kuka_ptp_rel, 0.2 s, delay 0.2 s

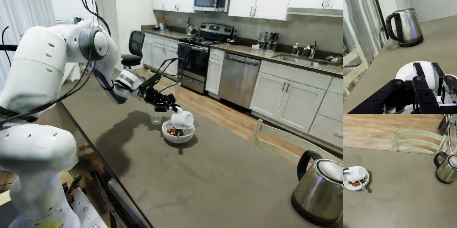R joints 38 41 -8 -96 -65 81 -27, 595 62 184, 13 -99 -8, -97 -11 -23, 15. Camera -13 -503 617, 62 61 -49, 71 -70 3

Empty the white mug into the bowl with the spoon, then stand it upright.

PTP_REL {A1 0.00, A2 -0.01, A3 -0.07, A4 -0.03, A5 -0.05, A6 0.05, A7 0.21}
GRIP(0.0)
